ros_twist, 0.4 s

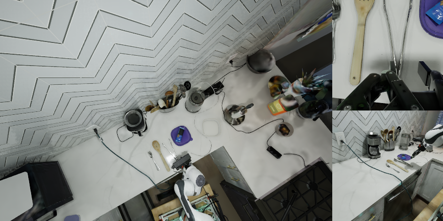R 484 -94 111, 43 16 -89, 19 -98 -9, 42. Camera 580 -12 1516, 23 -9 -97, -37 -93 0

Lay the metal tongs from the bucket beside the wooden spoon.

twist: {linear: {x: -0.001, y: 0.000, z: -0.001}, angular: {x: 0.00, y: 0.00, z: 0.00}}
gripper: {position: 0.042}
